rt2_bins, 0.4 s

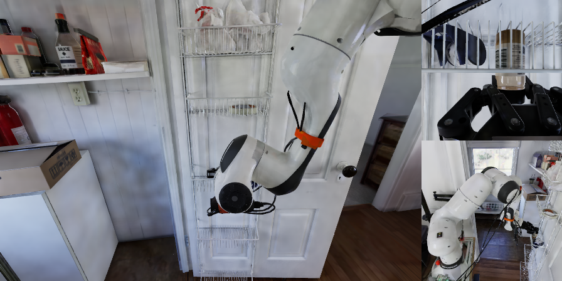R 631 287 13, 90 -24 -37, 26 97 -1, 44. Camera 45 485 389, 90 -22 -38, -25 -97 -3

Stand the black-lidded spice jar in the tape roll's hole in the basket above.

0 121 129 186 128 128 128 243
